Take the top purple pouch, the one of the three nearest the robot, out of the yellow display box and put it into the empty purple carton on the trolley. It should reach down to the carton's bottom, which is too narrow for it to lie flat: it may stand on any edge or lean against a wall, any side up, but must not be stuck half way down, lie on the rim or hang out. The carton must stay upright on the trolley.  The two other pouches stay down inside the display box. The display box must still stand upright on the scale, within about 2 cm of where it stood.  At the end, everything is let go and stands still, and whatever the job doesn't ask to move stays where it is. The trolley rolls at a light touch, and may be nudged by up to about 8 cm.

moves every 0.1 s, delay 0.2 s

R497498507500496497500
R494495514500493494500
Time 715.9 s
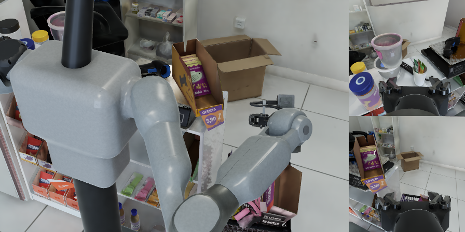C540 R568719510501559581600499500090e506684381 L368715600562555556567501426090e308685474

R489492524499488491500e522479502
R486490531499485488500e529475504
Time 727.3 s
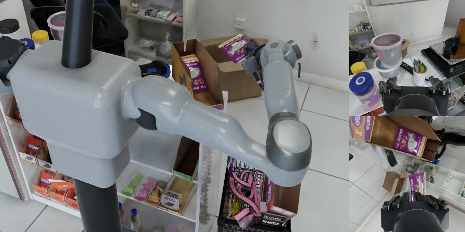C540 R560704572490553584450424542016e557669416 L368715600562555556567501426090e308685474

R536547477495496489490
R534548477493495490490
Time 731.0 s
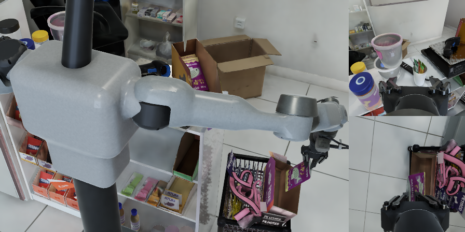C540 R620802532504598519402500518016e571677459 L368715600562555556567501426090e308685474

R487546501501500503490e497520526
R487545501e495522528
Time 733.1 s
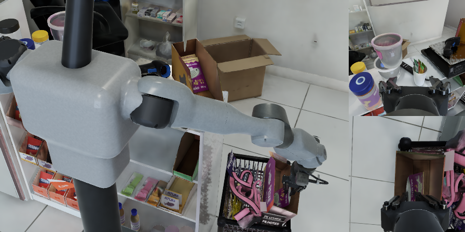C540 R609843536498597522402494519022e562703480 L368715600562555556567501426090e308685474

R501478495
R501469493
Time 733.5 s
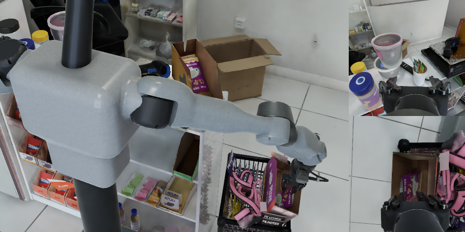C540 R608837535498597522402493519030e565697476 L368715600562555556567501426090e308685474

R502448493
R502454493
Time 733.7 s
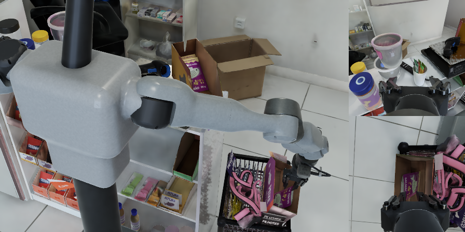C540 R608829534498598522402493519030e568689470 L368715600562555556567501426090e308685474

R501467494e503476482
R502478496e502483490
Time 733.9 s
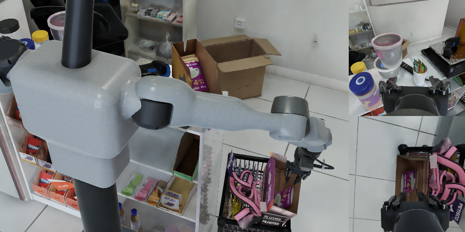C540 R608819533498598522402493519030e570682464 L368715600562555556567501426090e308685474

R501490497
R501496498
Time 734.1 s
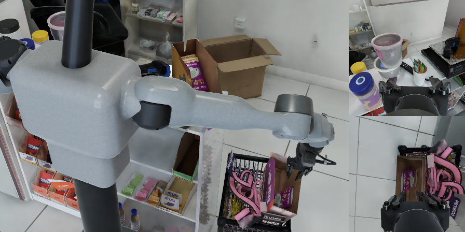C540 R608813532498597523402493519030e571678460 L368715600562555556567501426090e308685474

R501500497
R501501497
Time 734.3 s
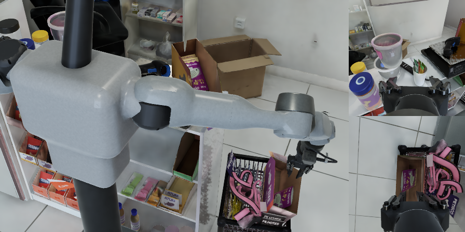C540 R608811532498597523402493519030e571676459 L368715600562555556567501426090e308685474

R501501497
R500501498
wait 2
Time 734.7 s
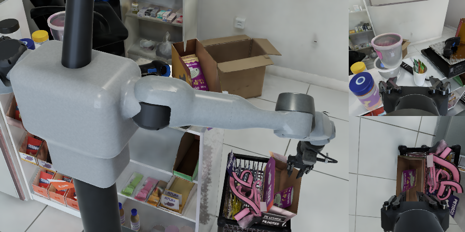C540 R608811532498597523402494519030e571676459 L368715600562555556567501426090e308685474

hold
hold
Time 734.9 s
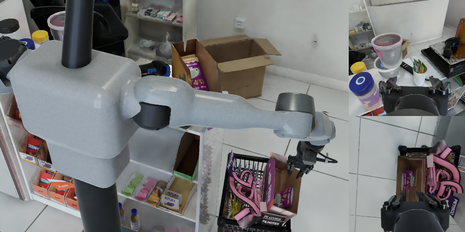C540 R608811531498597523402494519030e571676459 L368715600562555556567501426090e308685474

hold
hold
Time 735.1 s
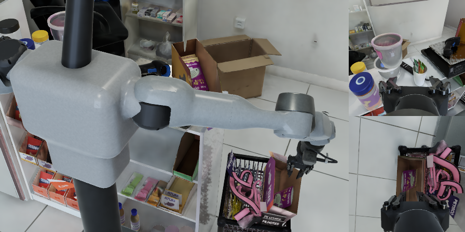C540 R608811531498597523402494519030e571676459 L368715600562555556567501426090e308685474

hold
hold
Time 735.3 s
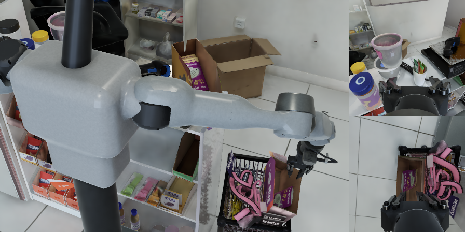C540 R608811531498597523402494519030e571676459 L368715600562555556567501426090e308685474

hold
hold
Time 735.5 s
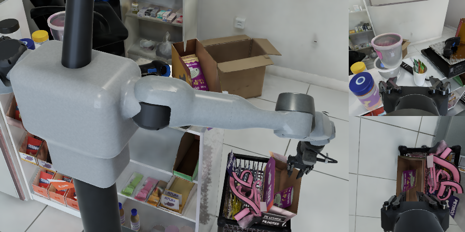C540 R608811531498597523402494519030e571676459 L368715600562555556567501426090e308685474

hold
hold
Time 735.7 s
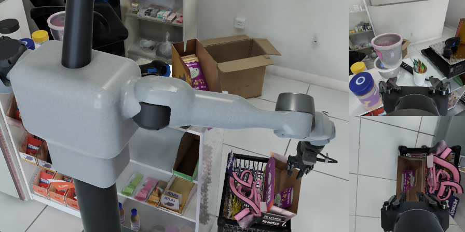C540 R608811531498597523402494519030e571676459 L368715600562555556567501426090e308685474

hold
hold
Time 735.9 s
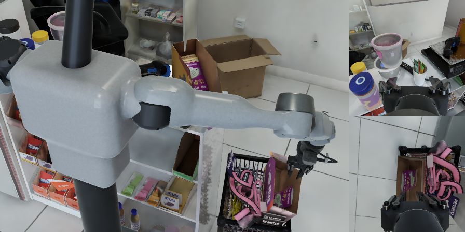C540 R608811531498597523402494519030e571676459 L368715600562555556567501426090e308685474

done
